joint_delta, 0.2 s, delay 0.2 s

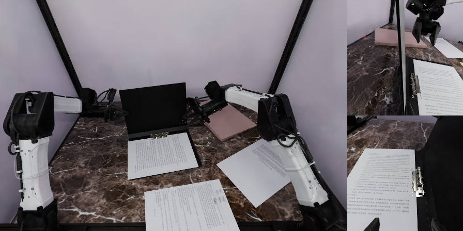R joints 26 145 128 -53 -61 -68, 437 -50 105, -20 87 -46, 97 23 -1, 59. L joints 1 124 86 -14 76 38, 472 242 133, 16 -97 -20, -95 -20 24, 1. Camera -185 2 657, 77 1 -64, 0 -100 -2

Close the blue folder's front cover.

R500506502501503502501 L499512509445474534499
